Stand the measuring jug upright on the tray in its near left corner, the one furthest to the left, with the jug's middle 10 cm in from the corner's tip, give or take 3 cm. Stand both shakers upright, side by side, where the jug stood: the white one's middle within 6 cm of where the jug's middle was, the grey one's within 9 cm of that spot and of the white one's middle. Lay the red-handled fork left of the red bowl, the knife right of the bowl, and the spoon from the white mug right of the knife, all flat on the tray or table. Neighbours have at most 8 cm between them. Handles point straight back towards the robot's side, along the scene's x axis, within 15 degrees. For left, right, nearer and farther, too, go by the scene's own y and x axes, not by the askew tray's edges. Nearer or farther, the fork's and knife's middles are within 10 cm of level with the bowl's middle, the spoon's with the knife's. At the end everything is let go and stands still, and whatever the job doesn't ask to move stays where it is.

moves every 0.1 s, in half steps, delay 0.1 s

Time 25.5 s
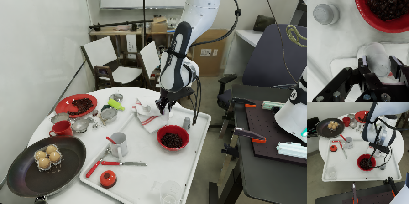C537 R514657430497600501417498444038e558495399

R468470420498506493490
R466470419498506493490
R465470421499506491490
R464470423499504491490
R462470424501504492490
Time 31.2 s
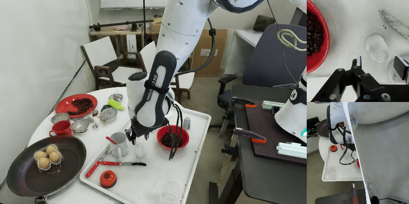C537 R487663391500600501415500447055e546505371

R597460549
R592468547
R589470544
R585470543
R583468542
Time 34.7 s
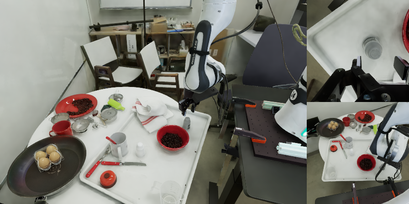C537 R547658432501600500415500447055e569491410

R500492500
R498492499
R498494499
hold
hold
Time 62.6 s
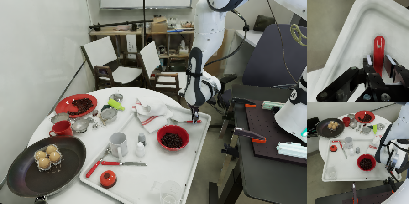C537 R559679444513599502504501400023e562511412

R444394448499500502500
R434412432500502500500
R457440439
R459456440499504497500
R459466446498504499500
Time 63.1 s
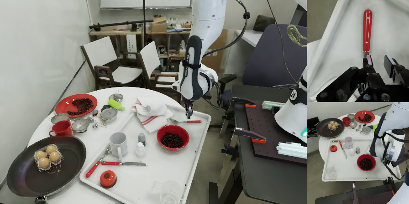C537 R546668437511599504505504400023e559501404

R447468444500504500500
R437468441
R428468436499504502500
R426468438499504502500
R425470441499506502500
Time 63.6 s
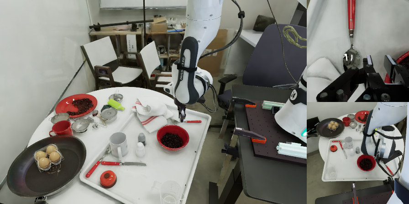C537 R534665427508599507505506400023e554499394

R424472443500506500500
R423474445500506500500
R423474445502504501500
R424474443
R426476444500504500500
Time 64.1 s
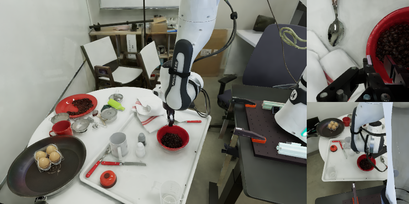C537 R519663417505599509504509400023e550498382

R426476444500506500500
R425478446499506502500
R425480446501506503500
R425482446
R425484446502504501500
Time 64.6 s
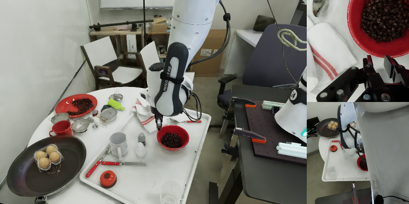C537 R503660406502599511503511401023e548499371

R423488445
R423490447502504501500
R423494447
R423494447502506501500
R423496447
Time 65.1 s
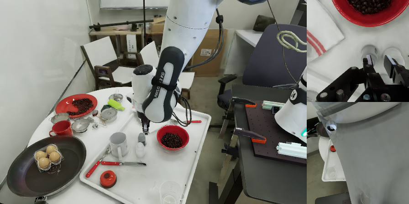C537 R488657396500599514502514401023e546500360

R423496447502506501500
R420496448
R420496448502504501500
R420496448501504503500
R420496448
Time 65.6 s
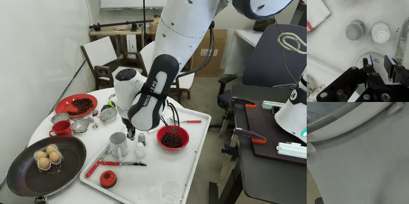C537 R473655386497599516500516401023e546505352

R421498446502504501500
R420500448
R418504448502502501500
R420516450
R423526453504502499500
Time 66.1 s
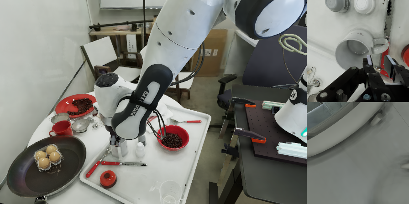C537 R458653376494598517498517401023e545512346

R445528469
R455538477
R464544482
R469544486501500498500
R472538489
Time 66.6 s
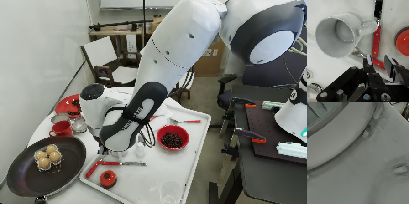C537 R450659370493598519497519402023e544522344

R481536494
R488530498
R491526501
R495524503
R495522503
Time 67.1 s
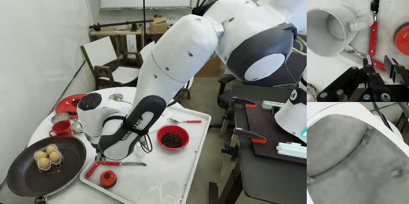C537 R447665368492598520498520402023e544530345

R497522503
R497520503
R499514504
R499508504
R501504503
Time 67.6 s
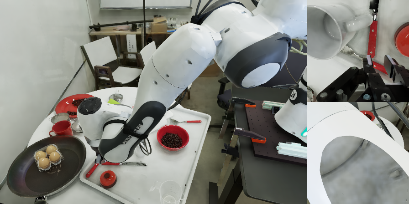C537 R446668368492598520498520402023e544534346

hold
R503500503
R503500503
R503500505
R501500503
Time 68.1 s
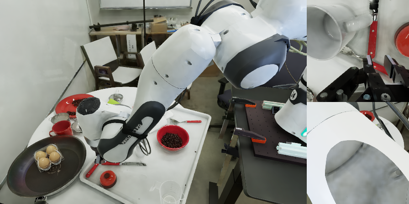C537 R447668369493598520497520402023e544534346

hold
R501502496
R502502494
R502502494
hold
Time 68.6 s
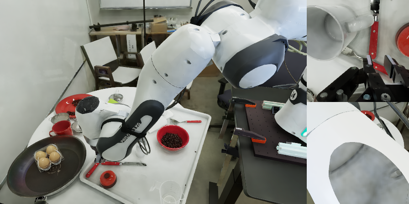C537 R447668369494598519497519402023e544535347

hold
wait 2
R503520505503500499500
R506538508503502497500
R505548510504502495500
R503552511
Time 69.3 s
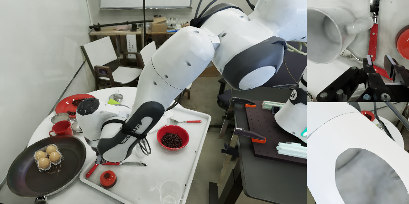C537 R448671369496598519498519402023e545538348

R498546512
R495540509504502499500
R494532506
R492524504
R492520504
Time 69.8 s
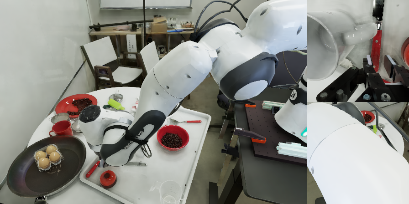C537 R449678371498598520498520402023e546546351

R494518506
R496520507
R496520507
R496516505e506528519
R496510505e506520515
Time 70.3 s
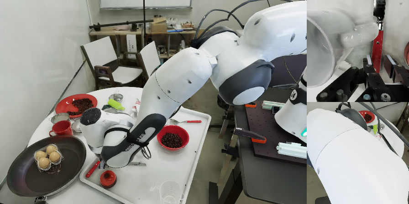C537 R448681372498598521499521402023e547550353

R496506501
R496502499
R497502495
R500502494
R502502494
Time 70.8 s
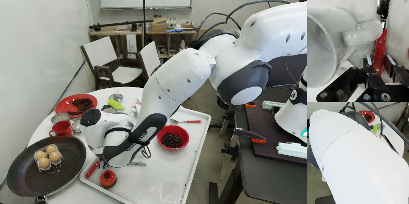C537 R448682372497598521498521402023e547552354

R501502496
hold
hold
hold
hold
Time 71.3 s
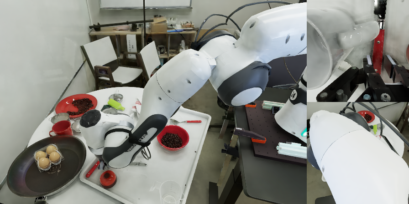C537 R448682371497598521497521402023e547552354

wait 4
R501498504
R501498504503500499476
R501500503503500499476
R502500501500500500478
R500500500500500500484
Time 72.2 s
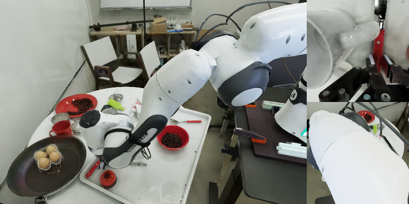C537 R448682372498598522497522402015e547552354

R500500500500500500484
R500500500500500500484
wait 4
R499486496500506500490
R499470489500512500490
R501442484500528500490
R505414478498540499490
R514380477497548497490
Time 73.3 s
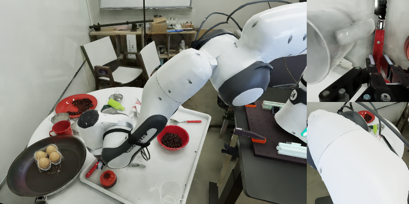C537 R446678371498597523488523403015e547547352

R524354478495550496490
R544352489495554496490
R564360498495556496490
R589400511492558499490
R607434521491558501490e510354476
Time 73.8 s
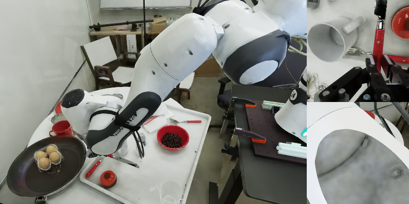C537 R447655370503597523458522412015e544528346

R616466530492558506490e513376485
R615484536492558510490
R611492533490558511490
R609492528490556511490
R603488526492556512490
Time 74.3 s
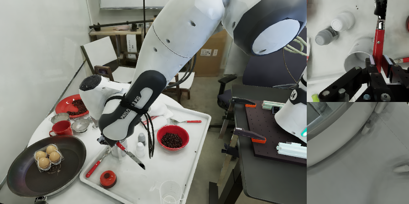C537 R463654380507598520428519433015e545514344

R599484525492556512490
R597484526492556512490
R596482528494556513490
R596484530494556513490
R594484533494556513490
